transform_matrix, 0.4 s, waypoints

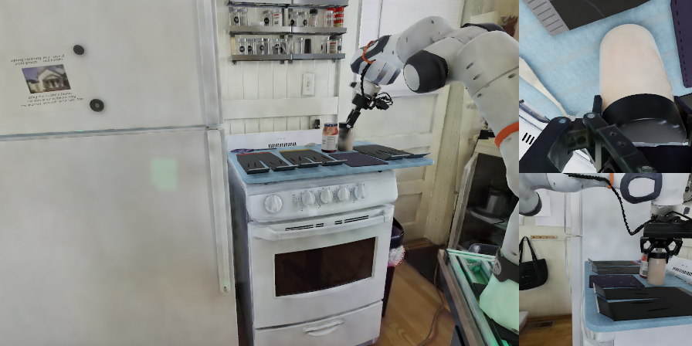R 623 439 140, -7 44 -89, -99 -14 1, 64. Camera -641 331 311, 88 37 -28, 38 -92 -4
matrix: 0.117 -0.990 -0.074 0.623 -0.886 -0.138 0.444 0.439 -0.449 0.014 -0.893 0.140; gripper: 0.064

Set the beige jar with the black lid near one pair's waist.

matrix: 0.122 -0.990 -0.065 0.622 -0.883 -0.138 0.448 0.439 -0.453 0.003 -0.891 0.158; gripper: 0.023
